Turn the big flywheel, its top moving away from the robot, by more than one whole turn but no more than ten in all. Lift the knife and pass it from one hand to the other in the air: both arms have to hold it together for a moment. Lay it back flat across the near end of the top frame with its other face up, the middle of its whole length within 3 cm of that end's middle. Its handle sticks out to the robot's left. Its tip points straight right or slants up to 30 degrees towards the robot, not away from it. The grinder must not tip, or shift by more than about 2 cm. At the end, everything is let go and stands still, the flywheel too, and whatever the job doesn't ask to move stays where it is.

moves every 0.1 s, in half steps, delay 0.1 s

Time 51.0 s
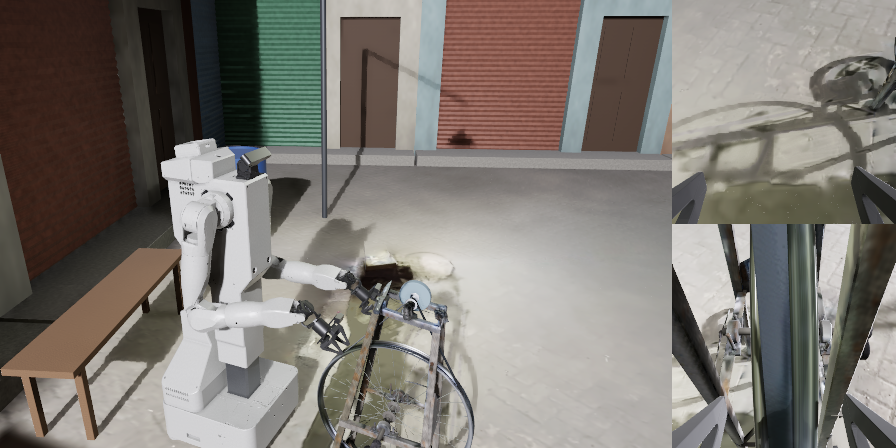C520 R505778672576555466460499408071e359767714 L553796772576561479460519410089e411766825 E500547

R430448500496500491505
R434442483495500489500
R438436472494500487500
R440438471494498487500e430488465
R439442470493498488500e429484461
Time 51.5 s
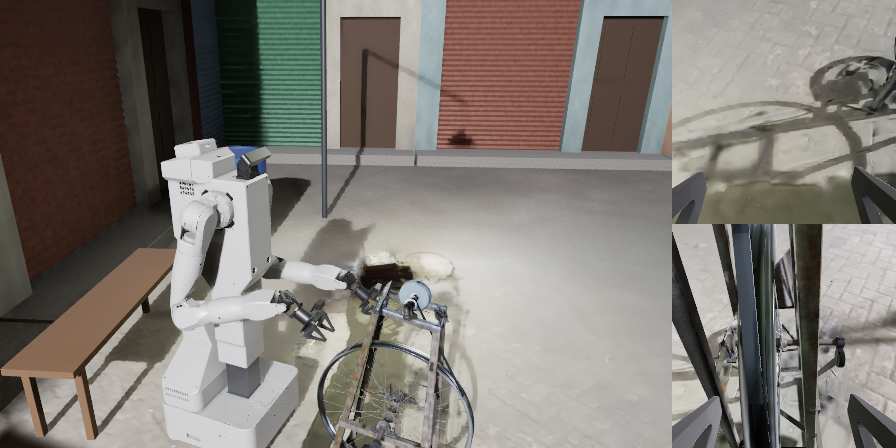C520 R489762669581546464459499409077e344765714 L553796772576561479460519410089e410766825 E500547

R461468480495498493500
R484494494
R501504506
R502500506
hold
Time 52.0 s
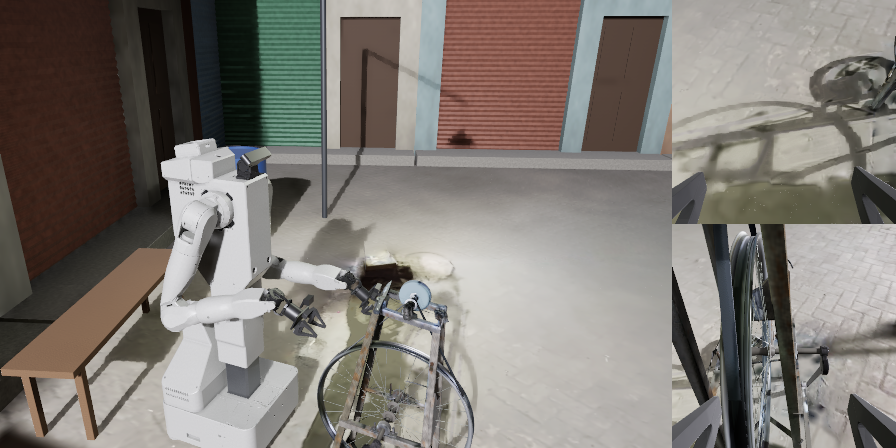C520 R482756665583542462459498409077e336763710 L553796772576561479460519410089e411766825 E500547

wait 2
R502486499e500488500 L500488500e500488500
R500472500e500474500 L500476500e500474500
R500460500e500462500 L500462500e500462500
R499456498e500456500 L500456500e500456500
R499456498e500456500 L500456500e500456500
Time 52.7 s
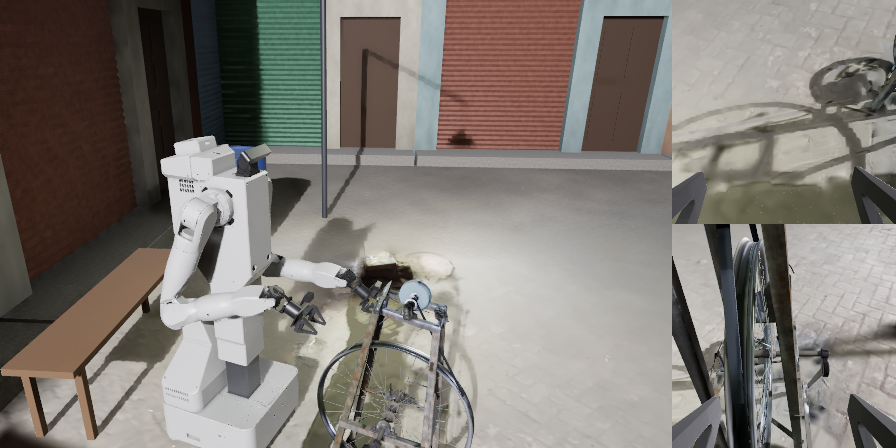C520 R483753665583542463460499408077e336759710 L553792772576561479460519410089e411762825 E500547

R499456498e500456500 L500456500e500456500
R500456500e500456500 L500456500e500456500
R500454500e500454500 L501454502e500454500
R499454498e500454500 L500454500e500454500
R499454498e500454500 L500454500e500454500
